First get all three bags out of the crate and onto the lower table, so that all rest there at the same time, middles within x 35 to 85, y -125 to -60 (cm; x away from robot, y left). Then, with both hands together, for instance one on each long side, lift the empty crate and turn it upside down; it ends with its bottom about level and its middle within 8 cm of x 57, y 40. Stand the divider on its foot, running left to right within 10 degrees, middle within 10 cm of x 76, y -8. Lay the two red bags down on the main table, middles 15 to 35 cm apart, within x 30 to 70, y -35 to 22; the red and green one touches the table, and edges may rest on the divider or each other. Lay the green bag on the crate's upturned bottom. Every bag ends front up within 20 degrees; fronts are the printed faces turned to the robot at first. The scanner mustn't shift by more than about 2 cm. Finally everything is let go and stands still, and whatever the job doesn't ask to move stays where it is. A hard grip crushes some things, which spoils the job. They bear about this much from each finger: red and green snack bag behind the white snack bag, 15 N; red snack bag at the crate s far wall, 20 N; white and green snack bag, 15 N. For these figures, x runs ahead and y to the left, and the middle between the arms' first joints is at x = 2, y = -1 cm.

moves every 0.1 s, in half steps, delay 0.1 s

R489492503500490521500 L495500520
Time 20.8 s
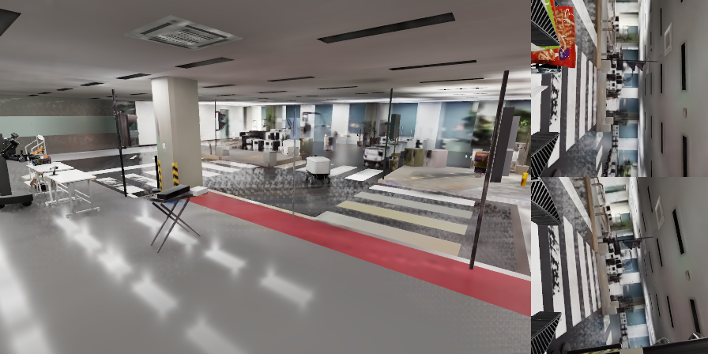C513 R000724999555493583583514447092e000700999 L000722999561495579579501439092e000699999

R479486505499478543500 L492498541
R471470506499472545492e575452420 L488496554501500501493e465516563
R471470506499474543492e590454428 L490496553501500501493e454512574
R468474509499472543489 L494498548499504504491
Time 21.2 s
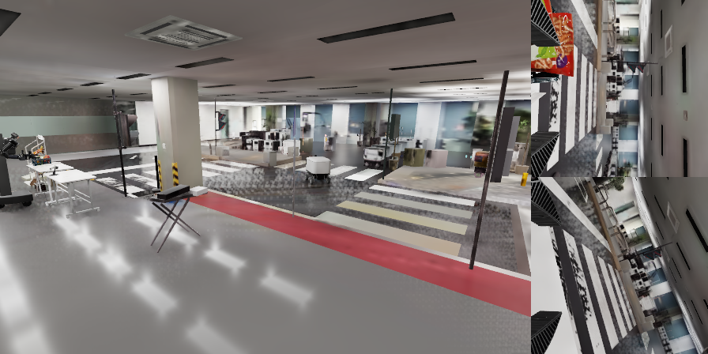C513 R000721999539509592581543461088e000693999 L000722999561495579580501439088e000700999

R471476506499474545492 L491498549496504507494
R475472504498474544492 L488494552487514532494e423470582
R476474505498474544494 L491494551479526553500e397448614
R479476505499474543492 L494478546480532560494
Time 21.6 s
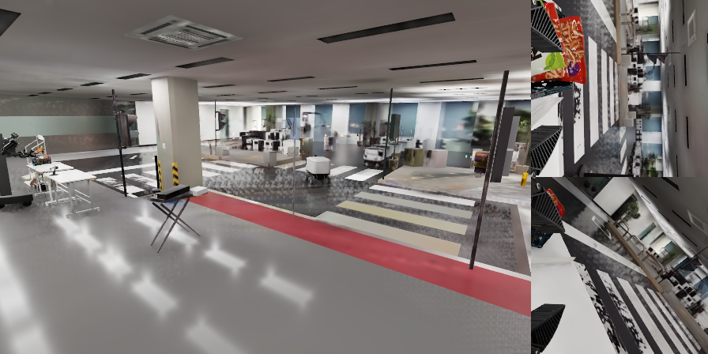C513 R000717999515520597566571475078e000687999 L000725999567519572571509431080e000697999

R480476504499474543494 L492478547479530559500
R483480504496476543500 L490474553479528559494
R483482504496476543500 L489472560480528560500
R482482505499474543500 L488474564482530559500
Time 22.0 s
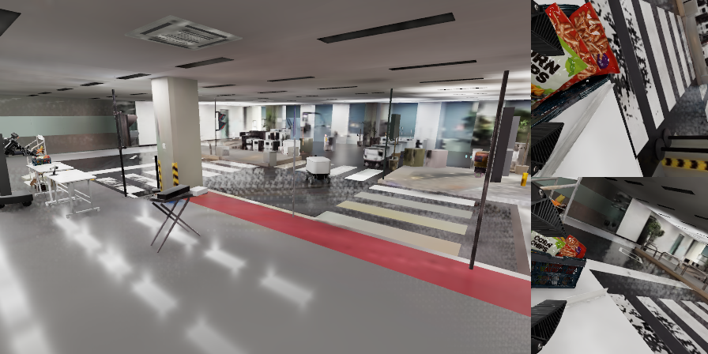C513 R000712999492521597544588484072e000683999 L000726999564558551550519415075e000688999

R483484504499474545500 L486478569482528559500
R487488502497480536500 L486488563477526561500
R492494503497486524500 L480492563475526564500e614396642
R494498503499494513500 L473498562470530572500e642408626
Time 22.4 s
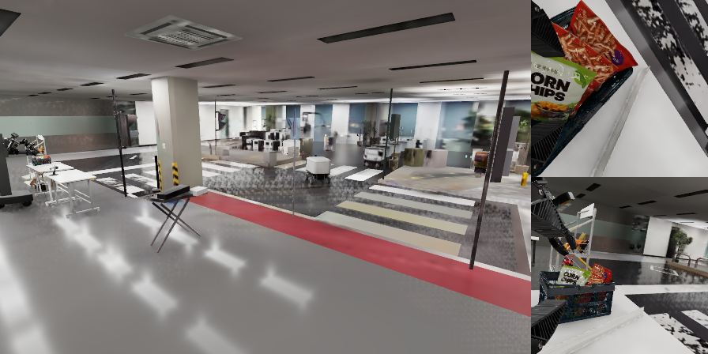C513 R000709999471516594519598489072e000679999 L000724999546584529524520405073e000668999

L465490574466532585500e669390621
L460480577469530585500e667384605
L447470582474528585500e661380587
L440460578486518571500e623392563
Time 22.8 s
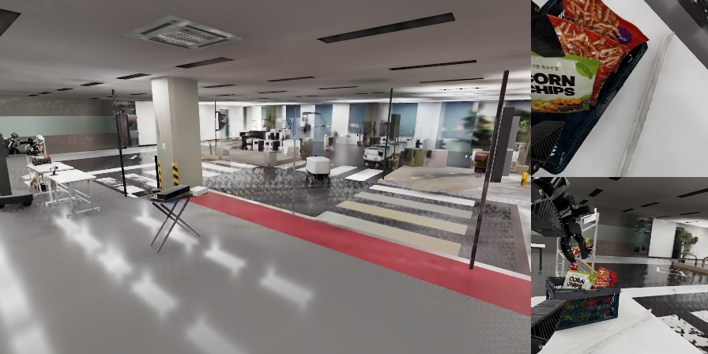C513 R000709999469515594516598489072e000678999 L000728999527596508503507400073e000661999

L438454571497508554500e583412540
L452460553503502532500e542442519
L480484522503498511500
L493504499
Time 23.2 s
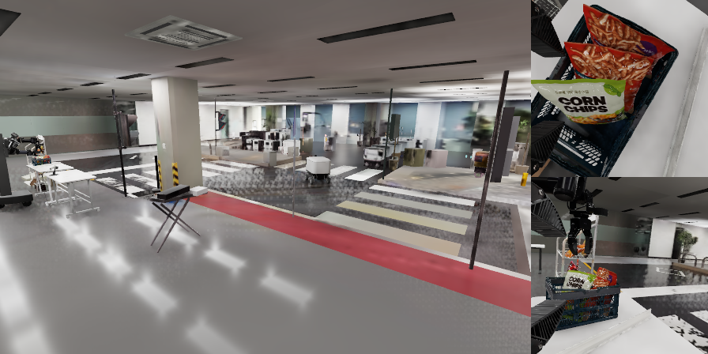C513 R000709999469515594515598489072e000679999 L000723999501600504496504400073e000649999

hold
hold
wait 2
L497544500
L496588502
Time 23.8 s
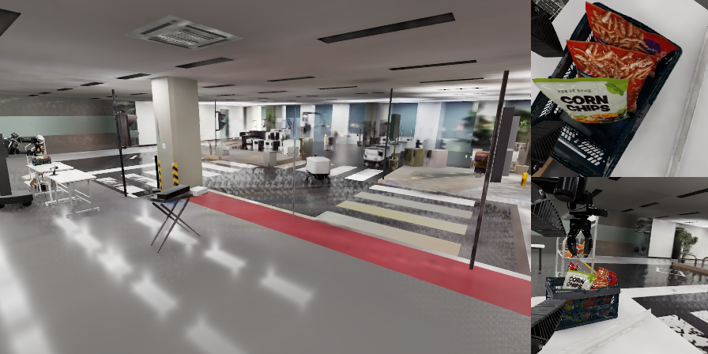C513 R000709999469515594515598489072e000679999 L000724999500600504496504400073e000650999

L494604495
L497594497
L500588500
L499588499
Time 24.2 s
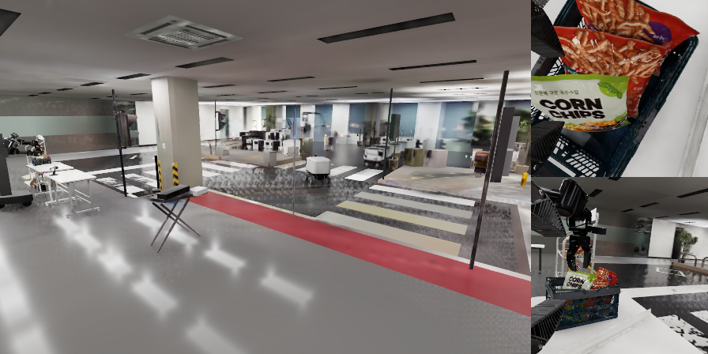C513 R000709999469515594515598489072e000679999 L000745999500600504496504400073e000659999

L499560499
L499534499
L502508483
L499500459
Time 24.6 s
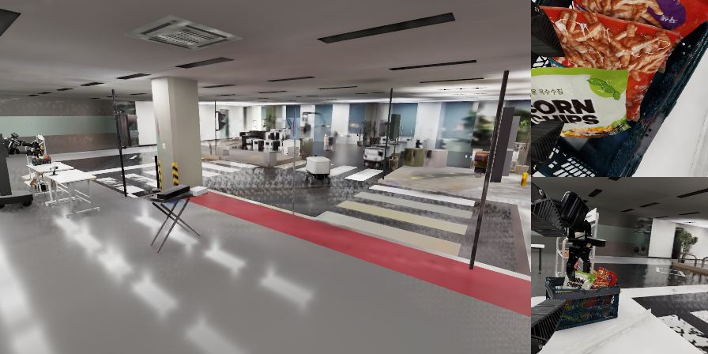C513 R000709999469515594515598489072e000679999 L000754999499600504496504400073e000663999

L500484446500502497495
L501474442500502497495
L503478446501502499490
L505488450503502500492
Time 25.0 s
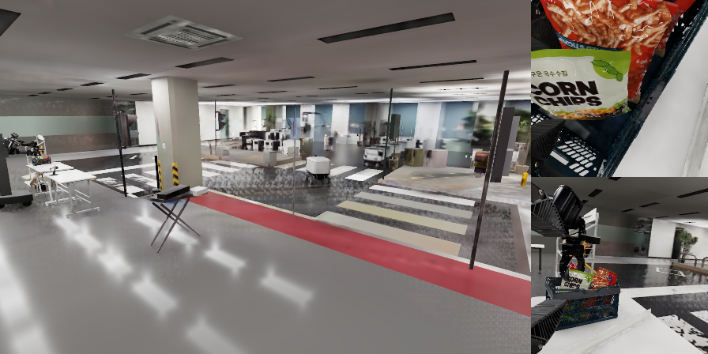C513 R000709999469515594515598489072e000679999 L000750999500600504496504400069e000663999

L501500463503500500490
L500506476501500499490
L500502494500500500490
L500494508500500500490
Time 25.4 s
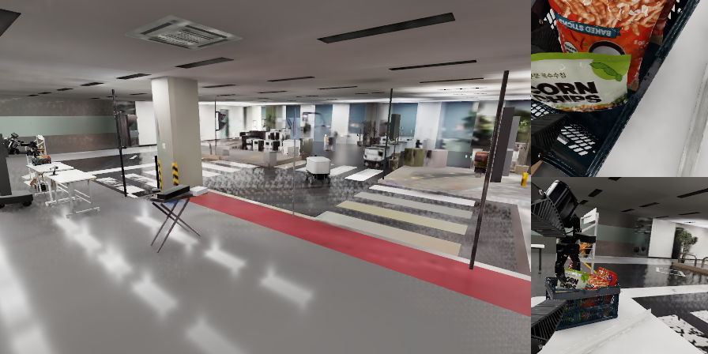C513 R000709999469515594515598489072e000679999 L000750999500600506496506400055e000664999

L500494508500500500490
L500498503500500500490
L500500500500500500490
L500500500500500500490
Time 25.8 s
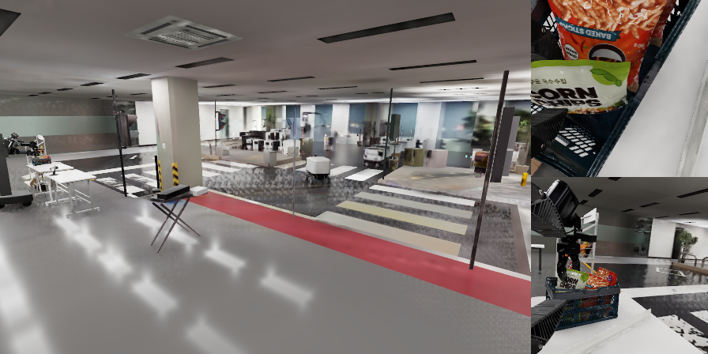C513 R000709999469515594515598489072e000679999 L000749999500600506496506400043e000663999

L500500500500500500490
L500500500500500500490
L500500500500500500490
L500500500500500500490
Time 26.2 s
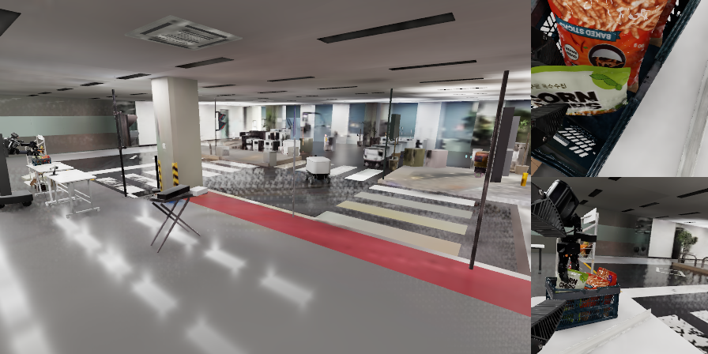C513 R000709999469515594515598489072e000679999 L000749999500600506496506400034e000663999

L500502500500500500490
L499502499500500500490
L500500500500500500495
L500502500500500500495
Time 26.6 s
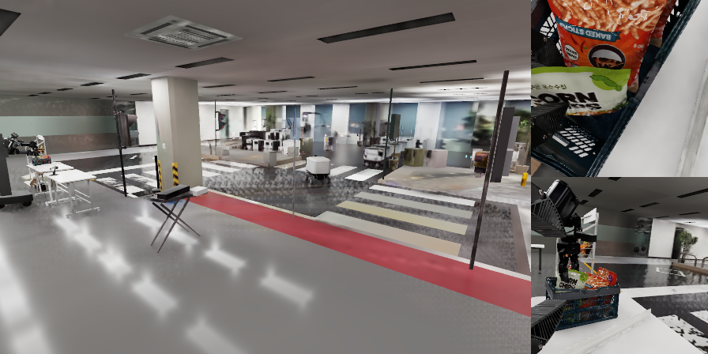C513 R000709999469515594515598489072e000679999 L000749999500600506496506400032e000663999

L500480500500500500495
L500458500500500500505
L500410503
L502374504
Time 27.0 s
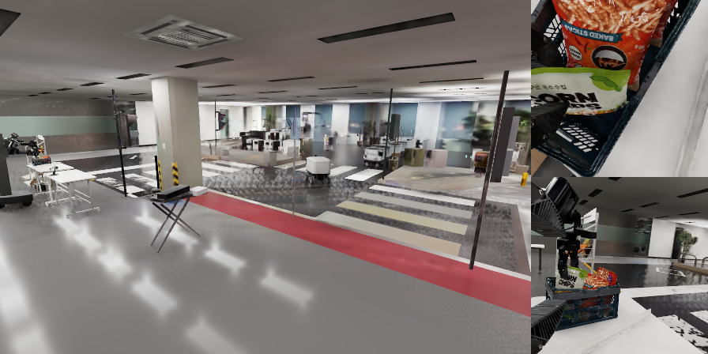C513 R000709999469515594515598489072e000679999 L000741999499600504496504400032e000658999

L508348510
L505342507
L507346504
L508354500
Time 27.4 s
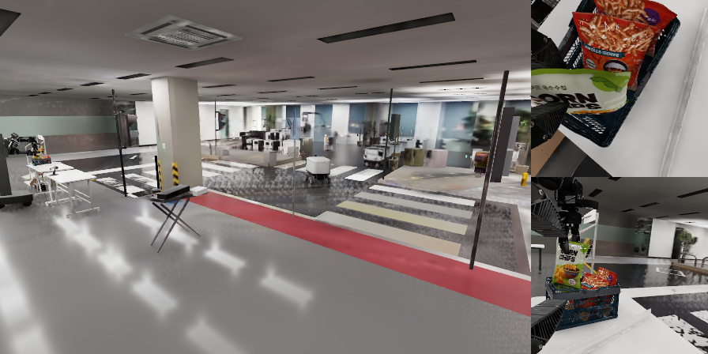C513 R000709999469515594515598489072e000679999 L000715999500600504496503400032e000643999

L530392479491492492500
L550430454475482483500
L559466440459474476500
L564480442452470470500
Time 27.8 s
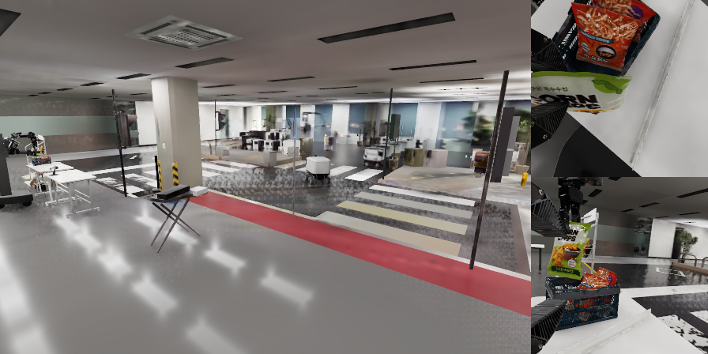C513 R000709999469515594515598489072e000679999 L000697999508599489503489401031e000627999

L565504437448468469500
L563518436445466469500
L562528438443466470500
L559532440443466470500e473550497
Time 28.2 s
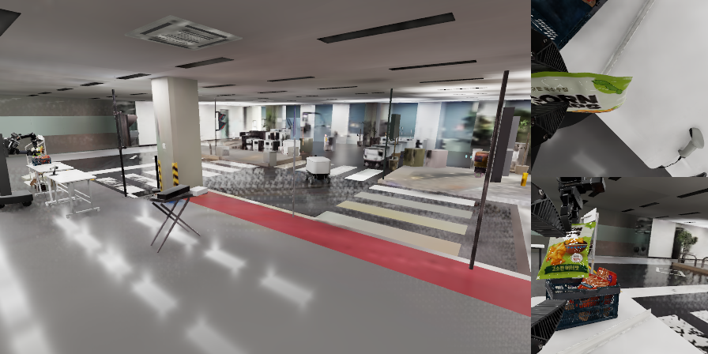C513 R000709999469515594515598489072e000679999 L000699999539580454519444419031e000636999

L558536439443468470500e464546492
L548548444448468474500
L546552437445470474500
L548552433443470473500
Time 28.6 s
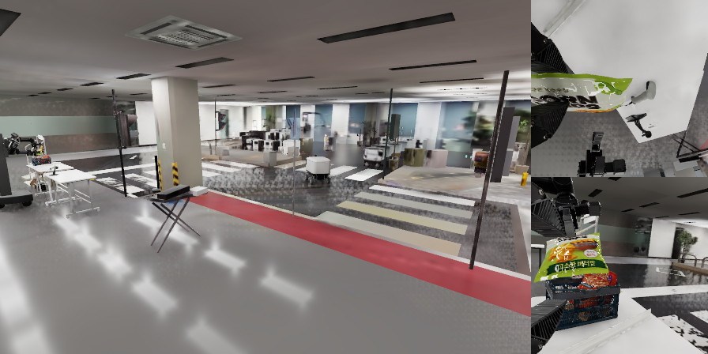C513 R000709999469515594515598489072e000679999 L000704999564550441518416449030e000646999

L549552428442470472500
L546554428442472472500
L535546440454478480500
L526534453467484486500
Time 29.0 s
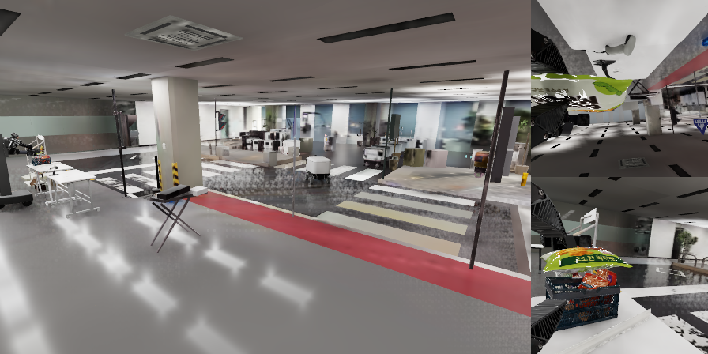C513 R000709999469515594515598489072e000679999 L000713999583510445505401488030e000659999

L515512478483492492500
L502504489494500497500e500516494
L501494499e498510496
L503496500
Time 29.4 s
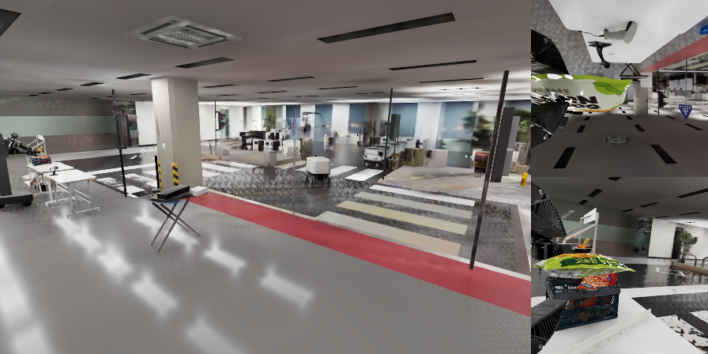C513 R000709999469515594515598489072e000679999 L000716999586500449500400500030e000665999

L501496501
L501496501
L501496499
hold
R480510525
R460518550500500503500
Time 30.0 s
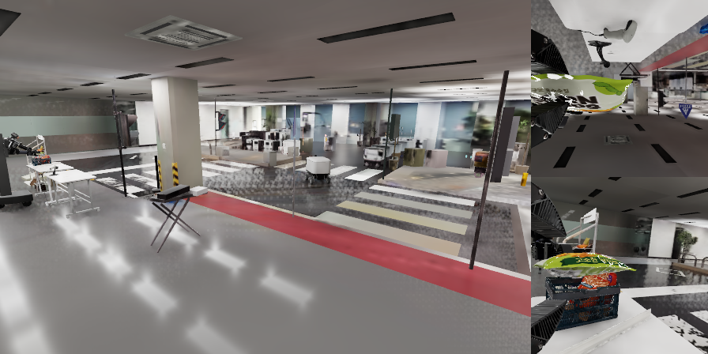C513 R000710999470516594516598489072e000681999 L000716999586500449500400500030e000665999

R447516576502496504495
R455512594501496501495
R469508582501498501490
R475504564501500501491
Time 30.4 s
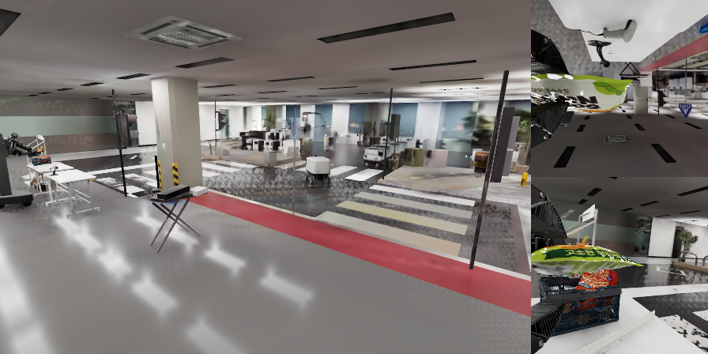C513 R000713999468515594514598489067e000689999 L000716999586500449500400500030e000665999

R484504542500500500490
R488500525501498501490
R496502510500500500490
R497502503500500500490
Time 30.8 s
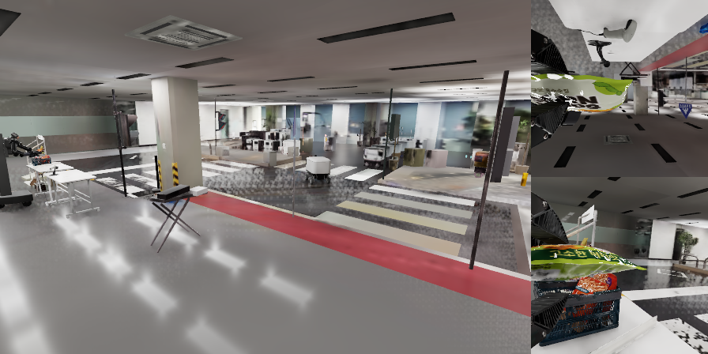C513 R000714999469514594514598490054e000695999 L000716999586500449500400500030e000665999

R497500500500500500490
R497500500500500500490 L500500500500500500505
R499500499500500500490
R499502499500498500490
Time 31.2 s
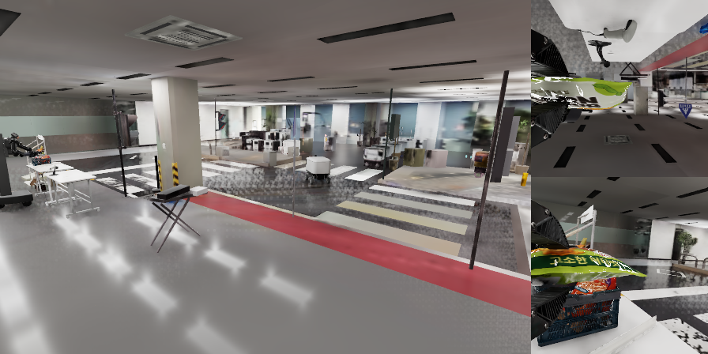C513 R000714999469514594514599490043e000695999 L000716999586500449500400500029e000665999

R499502499499498499490
R499502499499500499495
R499502499500500500495
R499502499500500500495
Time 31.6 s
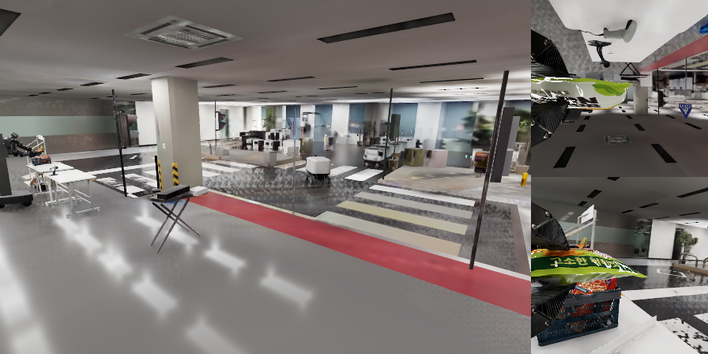C513 R000714999469514594514598490042e000695999 L000716999586500449500400500029e000665999

R500502500500500500505
R500500500
hold
L500500500500500500540
L500500500500500500540
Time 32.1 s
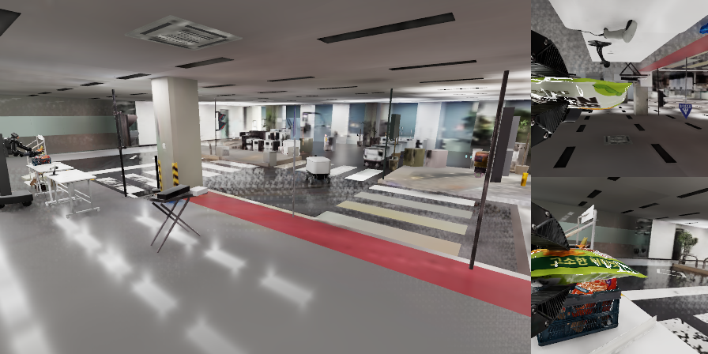C513 R000714999469515594514598490042e000695999 L000716999586500449500400500037e000665999

L500500500500500500532
L500500500500500500514
hold
hold
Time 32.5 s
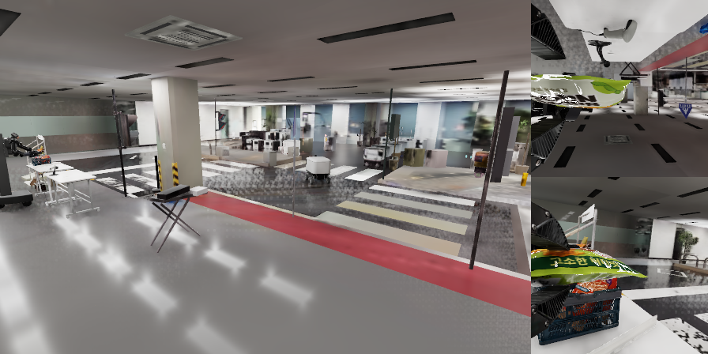C513 R000714999468515594514598490042e000695999 L000716999586500449500400500069e000665999

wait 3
R511498494 L486500509
R519498488 L473500518
R545498468 L445498537
R567494453 L426492546
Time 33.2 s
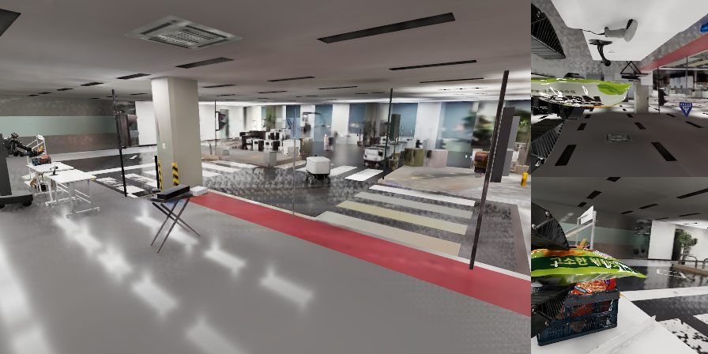C513 R000713999468514594513599490042e000693999 L000715999586499449499400500069e000664999

R593510425497518500500 L430496566517494526496
R600524402497536500500 L440502575532492548500
R594534388494542503500 L446486580538494548495
R596530388496542504500 L447488576536494549494
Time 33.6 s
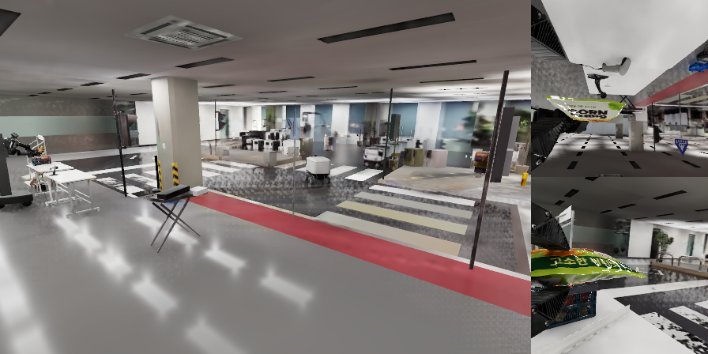C513 R000715999488514598510599487042e000683999 L000716999583533455528406483066e000654999

R598528389497542503500 L447498576538492551490
R599528390499542501500 L447506576538492551492
R601528389499542504500 L447518571536494549491
R601528389499542504500 L448528569536494549494
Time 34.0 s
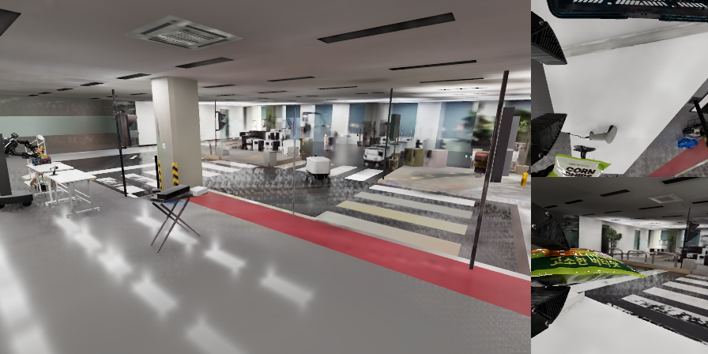C513 R000720999514514598504599485042e000679999 L000719999567568471559427465057e000648999

R601530389497544503500 L451540563537494552494
R599532390497544503500 L453546560537494552500
R595536392500542503500 L455552556534494552500
R594542391500542503500 L453556555534492552500e532524518
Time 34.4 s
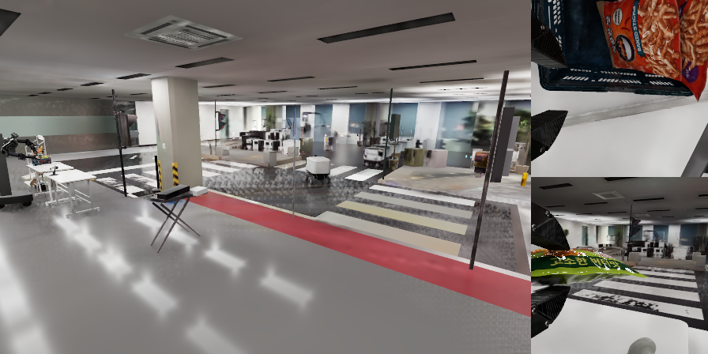C513 R000727999546516587496599485042e000679999 L000729999530595500585473454050e000648999

R591552394499542504500 L465544539527496541500e529526516
R588554397500542503500 L476534524517498529500
R584562398500542503500 L487516515509498514500
R580568400499542504500 L494508503
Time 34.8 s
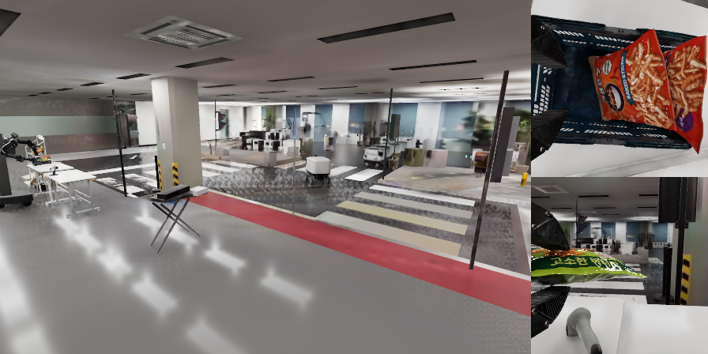C513 R000737999568517572489598486042e000684999 L000735999509598515589499454050e000650999

R580570403500542503500 L494504500
R579572404500542503500 L494504500
R579574404500542503500 L494504500
R579572404500542503500 L496504502
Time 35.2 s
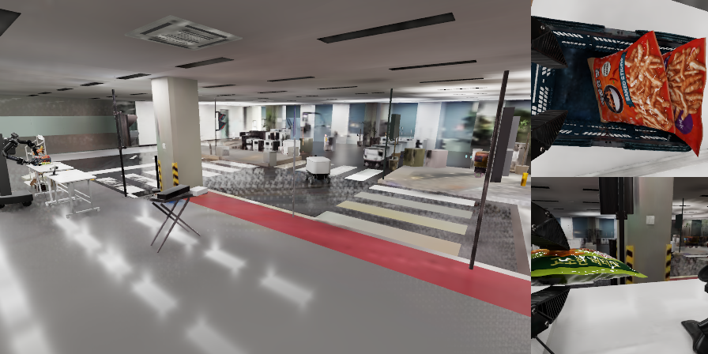C513 R000754999588520544482598490042e000695999 L000736999509598515589499454050e000651999

R579572404500540503500
R580572405500540503500
R564556426500534503500
R550538448501524501500
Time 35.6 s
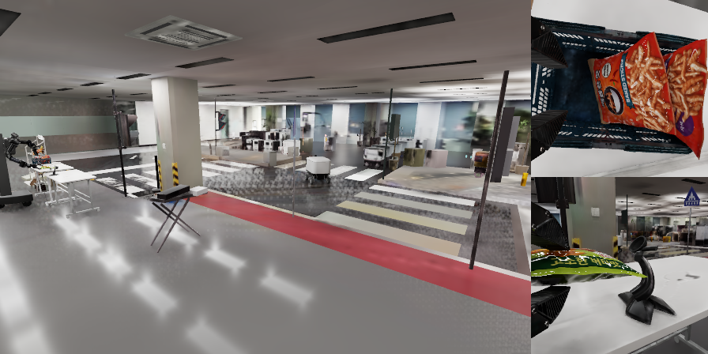C513 R000767999595523520478597495042e000703999 L000736999508598515589500454050e000651999

R527516476501512499500
R512502492
R506498503
R503498503
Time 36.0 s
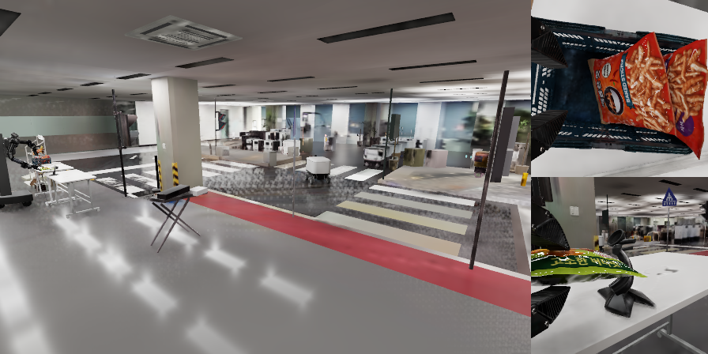C513 R000771999597523512478597498042e000706999 L000736999508598515589500454050e000651999

R503496503
R503496503
R503496503
R501496501
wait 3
